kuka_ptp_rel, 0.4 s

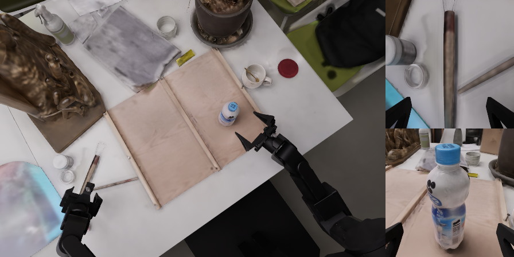R joints 4 10 -2 -113 -15 10 31, 432 -213 147, 96 20 -21, 20 -98 0, 100. L joints 43 -41 -21 57 6 -56 -33, 578 413 92, 56 -13 -82, -74 -53 -41, 79. Camera 393 55 1065, 15 -11 -98, -58 -81 0

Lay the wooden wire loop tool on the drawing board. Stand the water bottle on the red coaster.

R: PTP_REL {A1 -3.62, A2 -0.94, A3 2.19, A4 9.74, A5 2.48, A6 0.13, A7 -6.62}
R: GRIP(99.3)
L: PTP_REL {A1 4.11, A2 4.56, A3 -3.96, A4 -7.92, A5 -6.36, A6 2.58, A7 0.58}
L: GRIP(36.7)
